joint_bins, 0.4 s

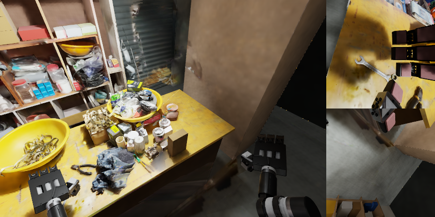R joints 97 -89 -99 -108 -61 48 32, 516 -474 145, 76 18 -62, 19 -98 -6, 117, tips -37 85 167, 69 210 227, 67 239 202, 64 257 170. L joints 68 71 141 104 60 -95 120, 449 465 70, 78 -16 -60, -10 -99 12, 19, tips -20 -100 154, -24 -118 137, -38 -136 112, -39 -155 88. Torso joints 80. Base. Camera 112 -4 816, 78 -2 -62, -3 -100 0

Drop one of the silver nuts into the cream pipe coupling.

128 128 128 128 128 128 128 255 128 128 128 128 128 128 128 128 128 128 128 128 124 125 125 139 120 134 140 40 128 128 128 128 128 128 128 128 128 128 128 128 128 128 128 128
